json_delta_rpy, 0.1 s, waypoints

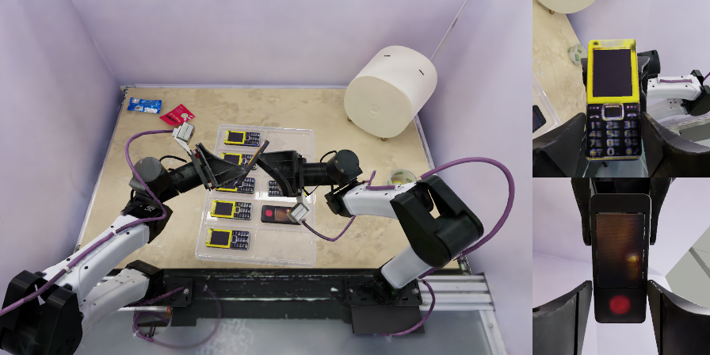R 257 18 267, -11 99 12, -38 -15 91, 55. L 235 68 267, 47 -88 4, -40 -17 90, 55. Camera -111 11 859, 48 -1 -88, 0 -100 1

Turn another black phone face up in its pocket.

{"right": {"position": {"x": 0.0, "y": 0.0, "z": -4.7}, "rotation": {"roll": 0.0, "pitch": 0.2, "yaw": -0.3}, "grip": 0.47}, "left": {"position": {"x": -0.1, "y": -0.1, "z": -2.9}, "rotation": {"roll": -0.3, "pitch": 0.4, "yaw": -0.4}, "grip": 0.47}}
